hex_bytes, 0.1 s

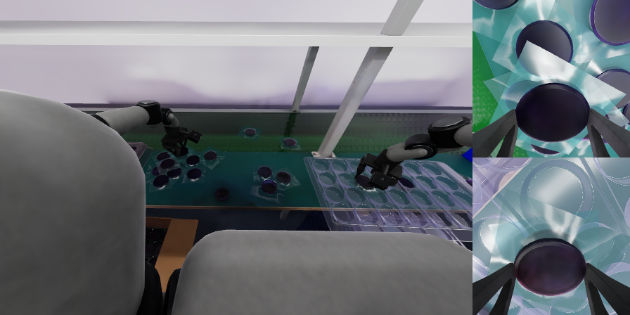R 493 465 340, -1 100 0, -76 -1 65, 62. L -248 456 495, 0 100 0, -19 0 -98, 60. Base. Camera 527, 0 71 70, 100 0 0

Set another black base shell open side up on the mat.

7F58018008008008006D98008008008008008006A0800800800
